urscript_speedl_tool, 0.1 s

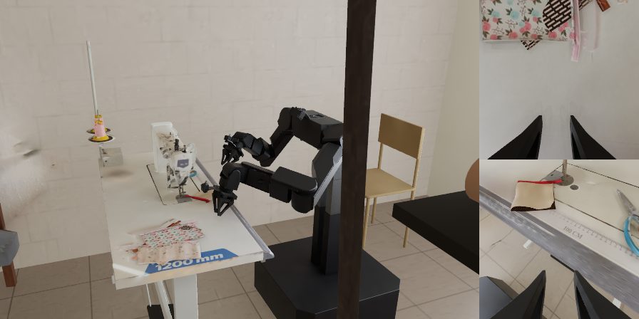R -71 734 1952, -47 58 -67, -82 0 58, 30. L -84 763 1490, -32 94 -15, -44 -1 90, 29. Base. Camera 805, 0 34 94, 100 0 0

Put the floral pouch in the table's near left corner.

speedl(in_tool([0.000, 0.000, 0.000, 0.00, 0.00, 0.00]), a=5) # right
rq_move(179) # right
speedl(in_tool([0.000, 0.000, 0.000, 0.00, 0.00, 0.00]), a=5) # left
rq_move(177) # left
set_base([0.048, -0.008, 0.00])
